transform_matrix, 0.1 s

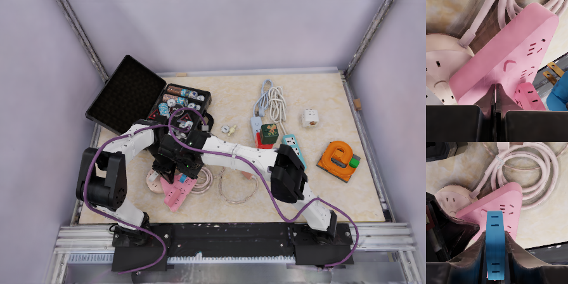R 197 142 124, 34 8 -94, -48 -84 -25, 16. L 190 209 70, -19 -30 -93, -44 -82 35, 0. Camera -173 22 982, 49 3 -87, 0 -100 -4
right matrix: 0.807 -0.484 0.338 0.197 -0.537 -0.840 0.079 0.142 0.245 -0.245 -0.938 0.124; gripper: 0.016
left matrix: 0.878 -0.442 -0.185 0.190 -0.478 -0.824 -0.302 0.209 -0.019 0.354 -0.935 0.070; gripper: 0.000

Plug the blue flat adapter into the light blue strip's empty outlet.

right matrix: 0.809 -0.478 0.342 0.199 -0.532 -0.842 0.084 0.141 0.248 -0.250 -0.936 0.125; gripper: 0.000
left matrix: 0.858 -0.494 -0.143 0.204 -0.514 -0.825 -0.237 0.220 -0.001 0.276 -0.961 0.045
